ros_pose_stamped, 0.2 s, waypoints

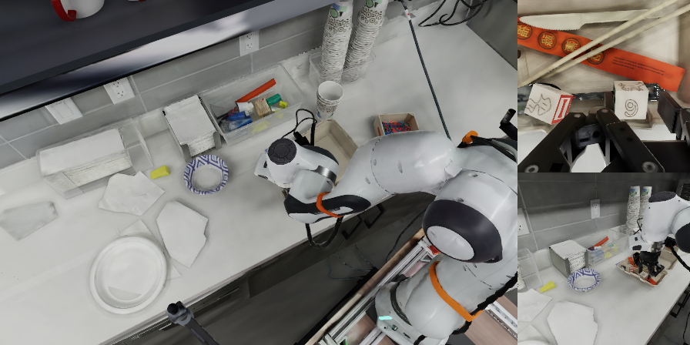R 473 19 51, 3 -22 -97, -96 25 -9, 47. Camera 173 421 1119, 34 -30 -89, -65 -76 1
pose: {position: {x: 0.4727, y: 0.0186, z: 0.0506}, orientation: {x: 0.604, y: -0.789, z: 0.098, w: 0.055}}
gripper: {position: 0.0471}

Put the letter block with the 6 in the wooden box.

pose: {position: {x: 0.4769, y: 0.0178, z: 0.0441}, orientation: {x: 0.595, y: -0.796, z: 0.099, w: 0.054}}
gripper: {position: 0.0470}
